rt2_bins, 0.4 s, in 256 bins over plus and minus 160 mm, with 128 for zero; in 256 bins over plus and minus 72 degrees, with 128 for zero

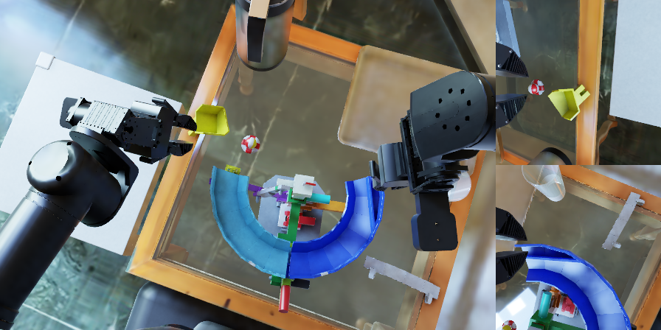R 375 -155 226, -3 -3 -100, -39 92 -1, 12. L 358 191 154, 27 -33 -91, 96 8 25, 20. Camera 172 16 1086, 18 6 -98, 31 -95 0

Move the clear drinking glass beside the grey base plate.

0 128 128 128 128 128 128 224 139 128 105 125 128 134 203
